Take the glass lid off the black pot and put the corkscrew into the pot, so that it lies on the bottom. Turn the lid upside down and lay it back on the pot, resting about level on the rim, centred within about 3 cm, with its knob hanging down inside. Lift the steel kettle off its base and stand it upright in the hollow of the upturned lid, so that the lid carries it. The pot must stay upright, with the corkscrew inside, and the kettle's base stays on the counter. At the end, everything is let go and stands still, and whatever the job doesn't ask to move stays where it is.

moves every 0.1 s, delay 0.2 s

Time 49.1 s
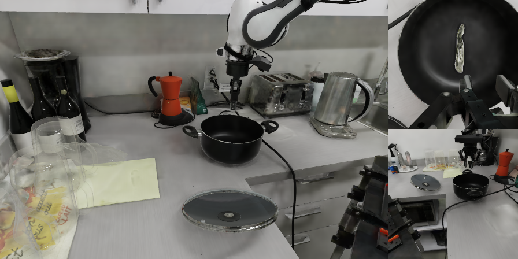C528 R537583439500600497481497402037e626464381

R502504423493492500507
R503504425493492501507
R502505426493492501500
R501505427494492501500
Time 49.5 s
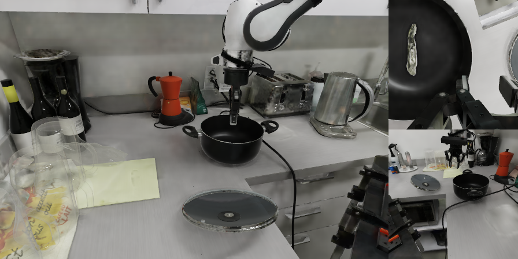C528 R533584411501599486491486401044e626460376

R500506427494493502500
R498506428494493502500
R497506428494493503500
R496506429494493503507
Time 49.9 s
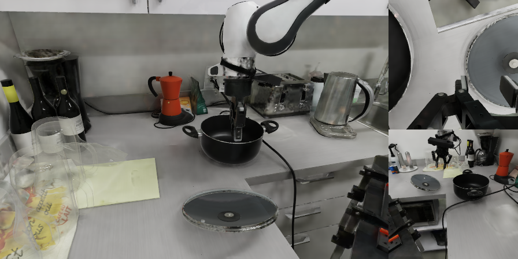C528 R532586387504597476499476403046e625457373

R495506429494493503507
R493507429494493503507
R491508428494493503500
R489509427493493503500
